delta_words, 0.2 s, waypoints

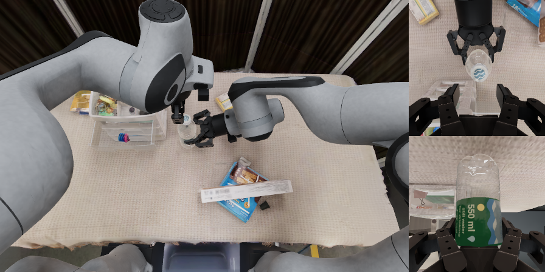R -62 743 305, -91 42 -7, 8 0 -100, 58. L -73 568 305, -3 100 0, 1 0 -100, 52. Camera 841, 0 93 37, 100 0 0

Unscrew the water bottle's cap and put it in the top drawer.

R right 1 down 1 near 3 tipaway 0 close 39 L right 8 up 2 near 1 tipright 1 close 1
